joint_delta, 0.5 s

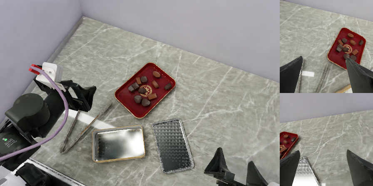R joints 25 48 21 26 23 11, 308 -219 233, 100 5 0, 5 -98 -18, 89. L joints -12 51 37 -1 -15 -15, 325 271 241, 97 6 -25, 11 -98 18, 85. Camera 167 -7 773, 36 17 -92, 41 -91 -1

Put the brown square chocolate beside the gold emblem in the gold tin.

L424966971190645718463
